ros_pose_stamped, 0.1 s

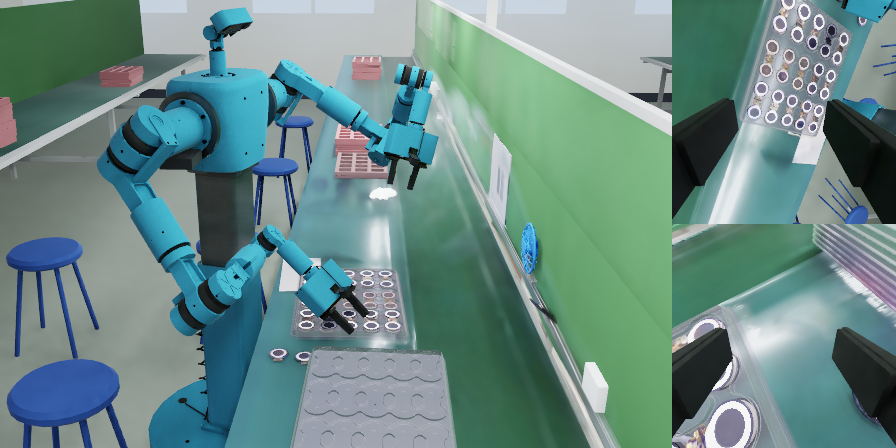R 454 -193 75, 75 -3 -66, -18 -97 -15, 69. L 460 189 324, -13 -37 -92, -74 -58 34, 58. Camera 938 -1680 900, -32 88 -34, 94 34 0
right_pose: {position: {x: 0.4543, y: -0.1925, z: 0.0754}, orientation: {x: -0.903, y: 0.113, z: -0.414, w: 0.034}}
right_gripper: {position: 0.0687}
left_pose: {position: {x: 0.4597, y: 0.1893, z: 0.3245}, orientation: {x: 0.888, y: -0.415, z: 0.017, w: 0.198}}
left_gripper: {position: 0.0583}

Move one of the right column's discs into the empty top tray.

right_pose: {position: {x: 0.4530, y: -0.1695, z: 0.0890}, orientation: {x: -0.917, y: 0.102, z: -0.384, w: 0.017}}
right_gripper: {position: 0.0675}
left_pose: {position: {x: 0.4589, y: 0.1853, z: 0.3221}, orientation: {x: 0.886, y: -0.417, z: 0.019, w: 0.200}}
left_gripper: {position: 0.0577}
